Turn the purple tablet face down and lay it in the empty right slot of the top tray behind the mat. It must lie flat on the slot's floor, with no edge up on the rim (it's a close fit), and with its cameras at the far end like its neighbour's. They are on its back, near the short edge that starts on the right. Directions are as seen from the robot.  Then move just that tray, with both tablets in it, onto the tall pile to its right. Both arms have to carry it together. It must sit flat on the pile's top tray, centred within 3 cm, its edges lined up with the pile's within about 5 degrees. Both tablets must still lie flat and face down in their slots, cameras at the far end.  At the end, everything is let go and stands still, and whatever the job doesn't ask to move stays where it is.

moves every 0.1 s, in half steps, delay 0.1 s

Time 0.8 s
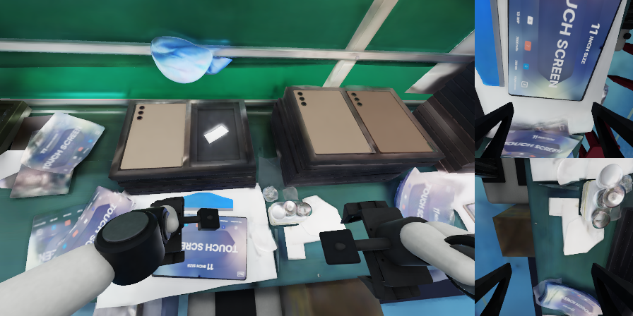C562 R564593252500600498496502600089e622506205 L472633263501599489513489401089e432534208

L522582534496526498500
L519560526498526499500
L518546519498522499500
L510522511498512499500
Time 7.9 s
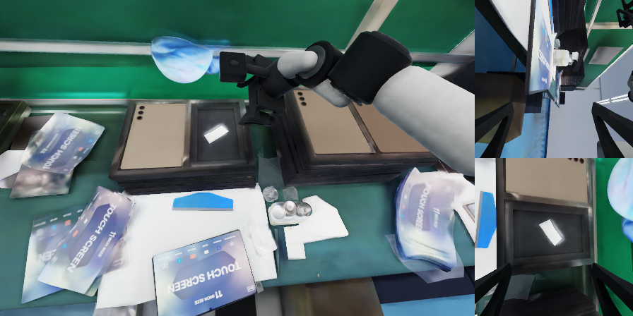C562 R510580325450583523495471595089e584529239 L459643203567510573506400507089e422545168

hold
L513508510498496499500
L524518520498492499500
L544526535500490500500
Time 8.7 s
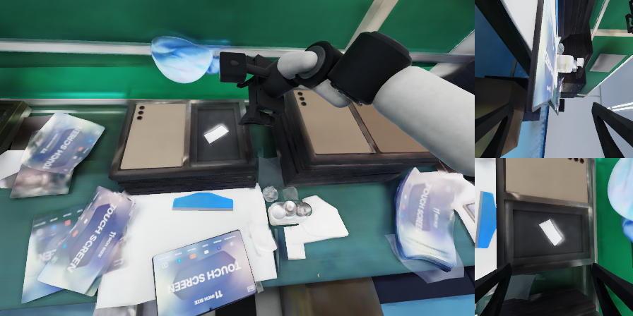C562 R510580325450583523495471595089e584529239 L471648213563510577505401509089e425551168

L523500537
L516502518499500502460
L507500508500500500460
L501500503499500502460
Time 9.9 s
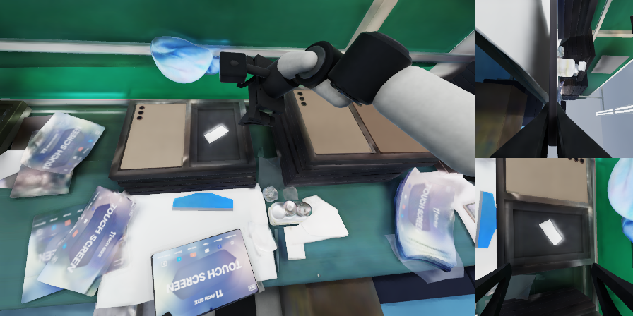C562 R510580325450583523495471595089e584529239 L474648218562511578506401509006e425552169

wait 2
L500482500509500495494
L499464502515502491494
L486424502506514505494
L473396501495528522494
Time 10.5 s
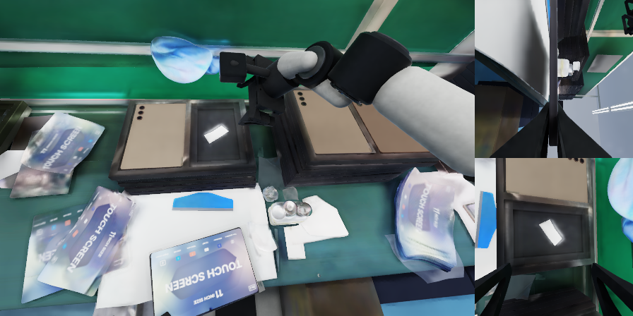C562 R510580325450583523495471595089e584529239 L474641218564507577505400506006e423544171

L452384509488536536494
L439390519487536544494
L451392517489538545494
L458394510489538545494
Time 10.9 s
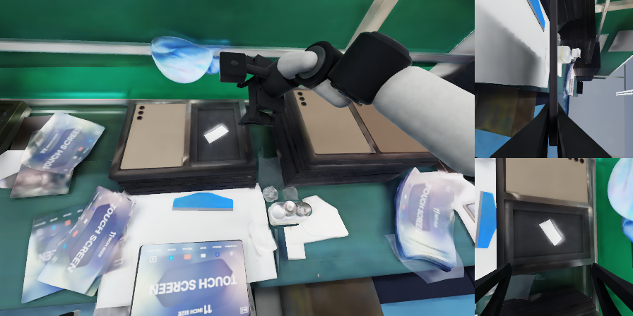C562 R510580325450583523495471595089e584529239 L465620220575534557534407511006e418515175

L460404511490536546494
L456408515492536547494
L457418518497536547494
L461420524501536547494
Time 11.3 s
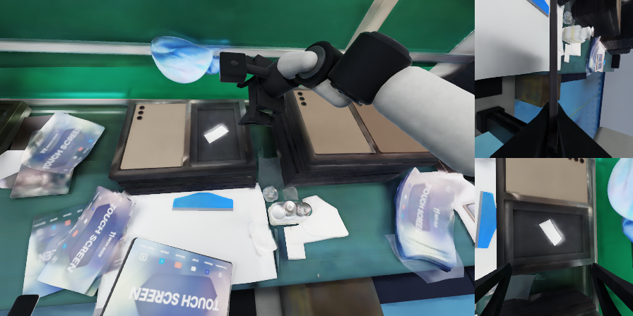C562 R510580325450583523495471595089e584529239 L458603221572560535563422504006e422490174

L464430526503536547494
L467438525503536547494
L468446527506536546494
L472452529508536545494
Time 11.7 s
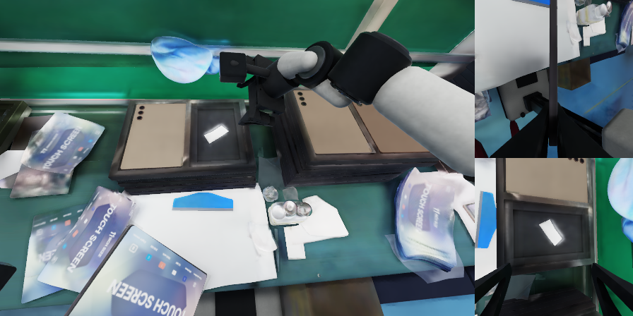C562 R510580325450583523495471595089e584529239 L452590227556580520583446484006e427478169

L476458529513534545494
L476462529515534544494e505494474
L479464528518536543494e504498471
L485462533521538542494
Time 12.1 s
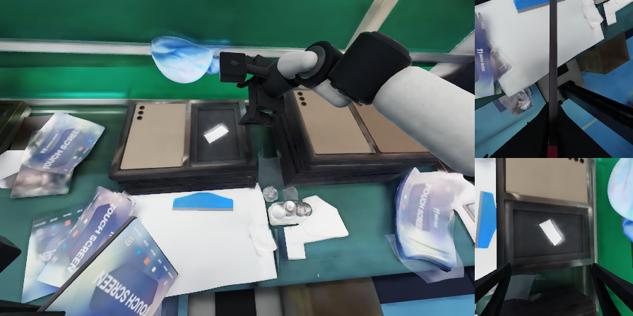C562 R510580325450583523495471595089e584529239 L446583231534593516588475459006e429474165

L498460530524538539494
L494460524526536540494
L489460519529534539494
L499454526532538536494
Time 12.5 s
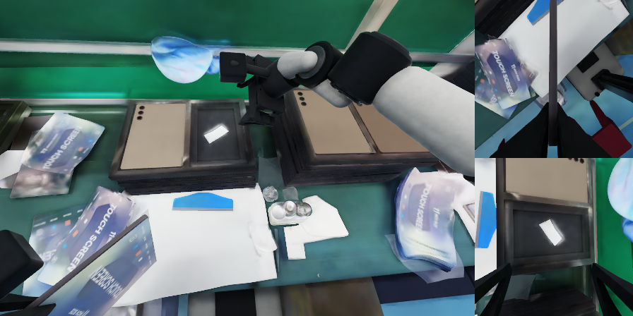C562 R510580325450583523495471595089e584529239 L448577233516596522576503435006e431475158

L508446541541540531494
L510450537541540531494
L519460541542540528494
L521464547544540524494
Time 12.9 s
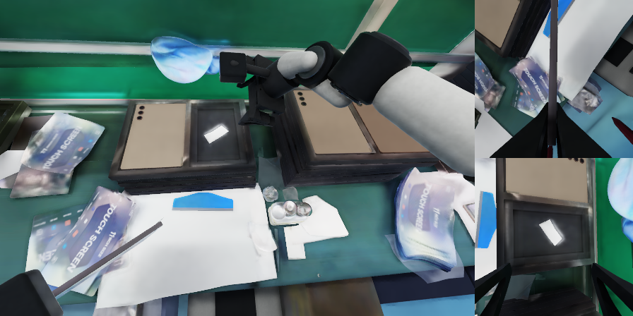C562 R510580325450583523495471595089e584529239 L451570239507590543552533422006e432479149

L525478562546538520494
L526492569546536519494
L540514586547538512494
L548532594545538507494
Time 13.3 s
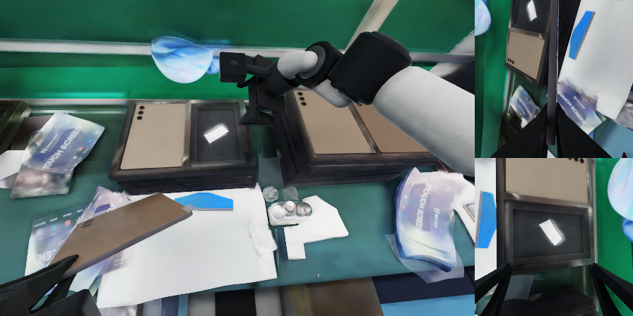C562 R510580325450583523495471595089e584529239 L459568252513574567527562426006e429484155

L557546613546538501494
L565550625545536496494
L567554631544534494494e485596660
L567560624542530490494e497620634
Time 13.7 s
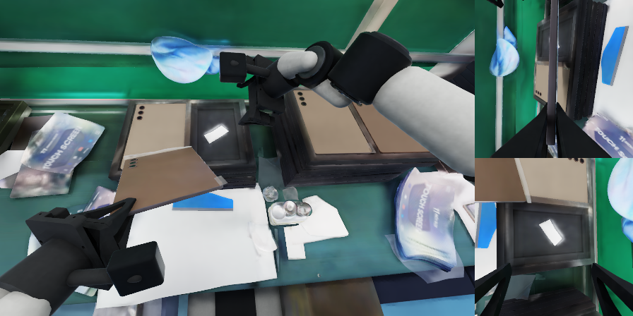C562 R510580325450583523495471595089e584529239 L468579274530552580512581442006e423499180

L568558627541528487494
L563558624539524482494
L558572600528520482494
L554572590523516482494
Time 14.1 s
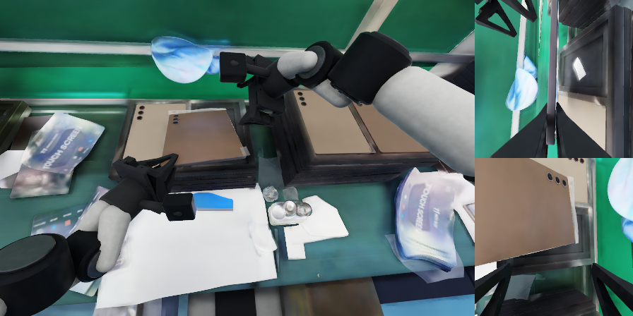C562 R510580325450583523495471595089e584529239 L479591299548529583510592461006e425525199

L538550576516510488494
L526526569513504490494
L522510549509504495494e534568511
L511506540506500496494e525560498
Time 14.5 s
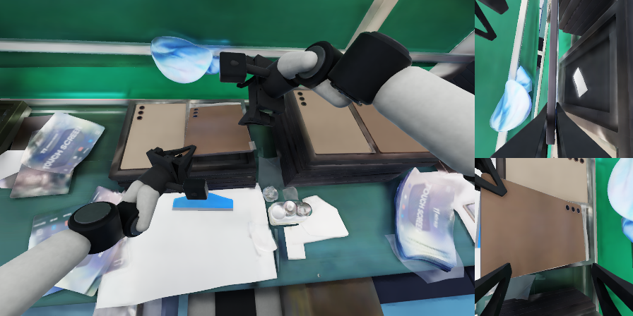C562 R510580325450583523495471595089e584529239 L484601312553522582512594467006e433543206

L506502516
L508504501
L503494503
L500486509
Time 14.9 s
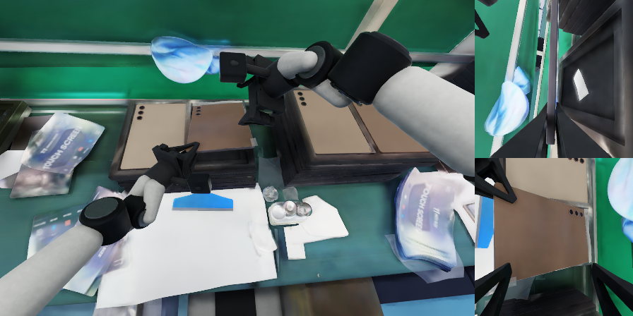C562 R510580325450583523495471595089e584529239 L484603313553522582513593467006e435549206

L500486509
L499486508
L498488505
L498492504
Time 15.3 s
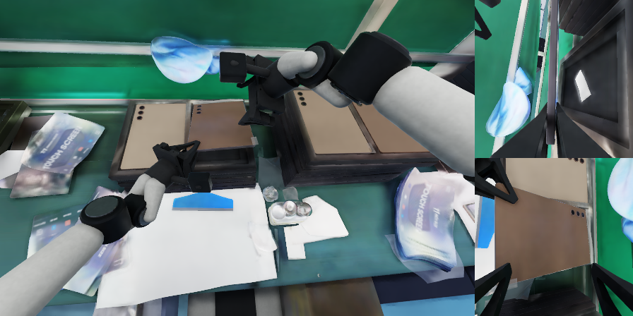C562 R510580325450583523495471595089e584529239 L485602314554521582514594468006e435549206

L498494504
L499494502
L499496502
hold
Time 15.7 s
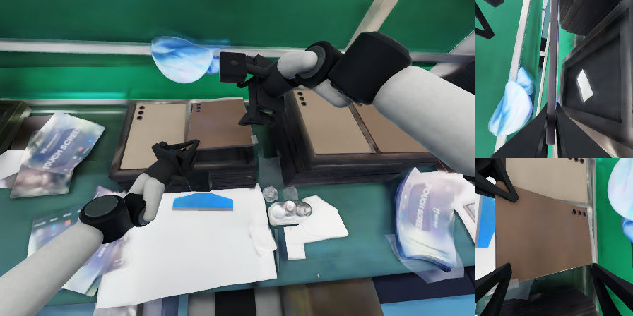C562 R510580325450583523495471595089e584529239 L484601314553520582514594468006e436549206

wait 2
L501510507503500499494
L502520514504500500494
L503530508
L506536496e520548485
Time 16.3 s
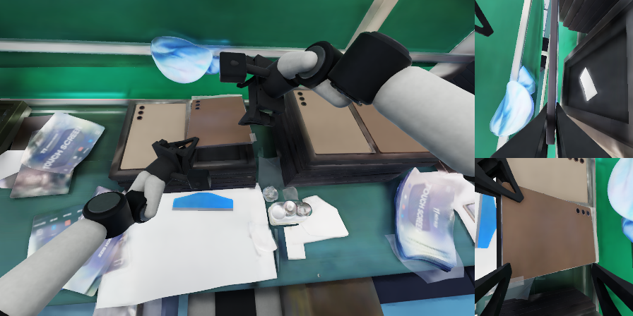C562 R510580325450583523495471595089e584529239 L484603317553517583513595472006e438552207

L506540492e520554476
L505546489
L512542483494502499494
L505526489
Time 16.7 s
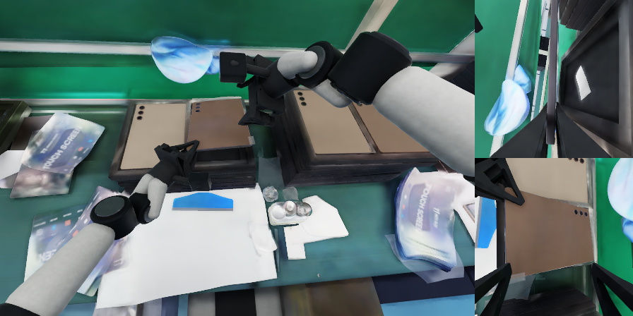C562 R510580325450583523495471595089e584529239 L484609316553517583514595471006e441559205

L492512494e507528479
L485510495e507532475
L489516491
L503522484493504501494
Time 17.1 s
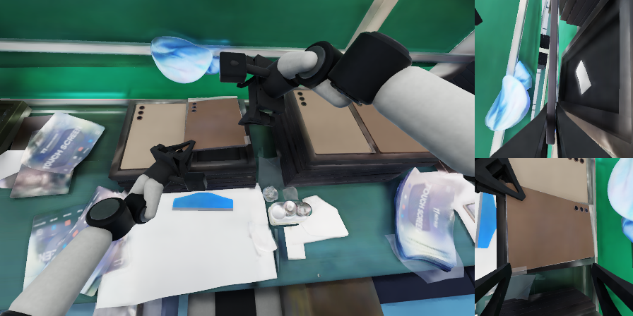C562 R510580325450583523495471595089e584529239 L480608317552516584514595473006e442562202

L508518486494504504494
L509516489494504508494e505522478
L513516490493504510494e506526476
L515516491493502510494
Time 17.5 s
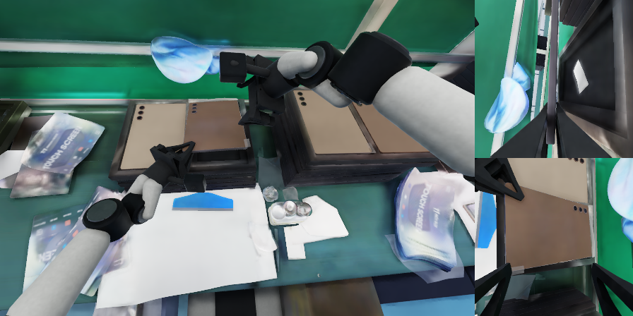C562 R510580325450583523495471595089e584529239 L480608316553519583509596472006e442563201

L517516490495502506494
L510516491
L501516492
L501514494
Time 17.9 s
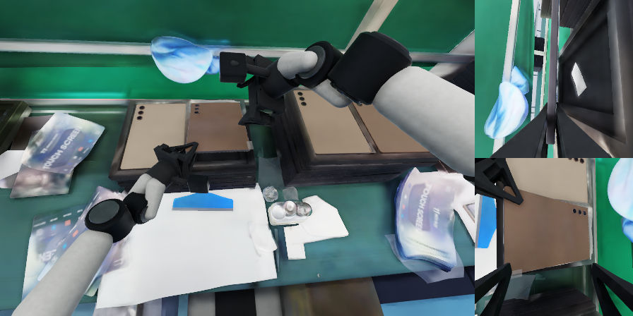C562 R510580325450583523495471595089e584529239 L483608316553521582506596472006e442565200

L501514494
L501514494
L501514494
L501512494
L501510494
hold
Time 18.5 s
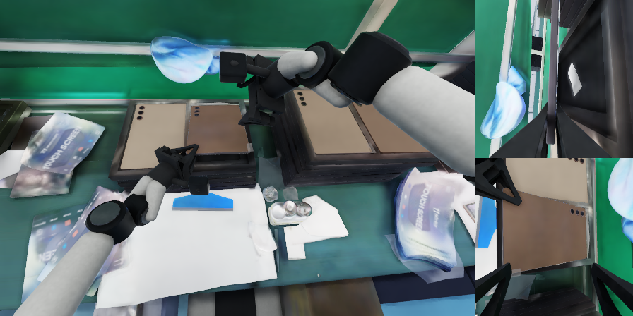C562 R510580325450583523495471595089e584529239 L483609315553522582506595470006e442565200

hold
L501500507
L502500514498500499494
L500498520
L500494520498500499494
L498496514498500499514e514512502
